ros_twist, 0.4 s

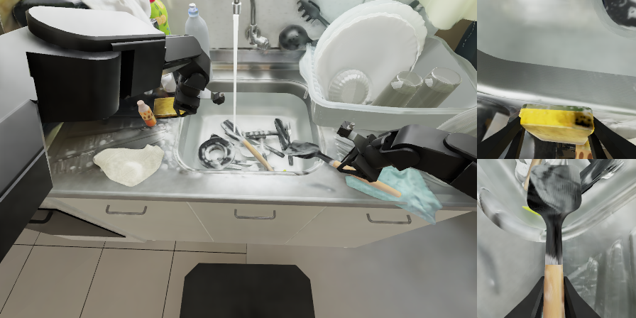R 493 -242 151, 22 33 -92, 80 -60 -2, 20. L 703 220 156, 12 48 -87, -99 -1 -14, 64. Base. Camera 220 25 649, 50 2 -86, 2 -100 -1

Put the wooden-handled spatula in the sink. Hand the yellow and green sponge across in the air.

right_twist: {linear: {x: 0.013, y: 0.001, z: 0.123}, angular: {x: 0.00, y: -0.06, z: 0.01}}
right_gripper: {position: 0.000}
left_twist: {linear: {x: -0.053, y: -0.091, z: 0.083}, angular: {x: -0.13, y: -0.09, z: 0.05}}
left_gripper: {position: 0.058}
cmd_vel: {linear: {x: 0.000, y: 0.000}, angular: {z: 0.000}}
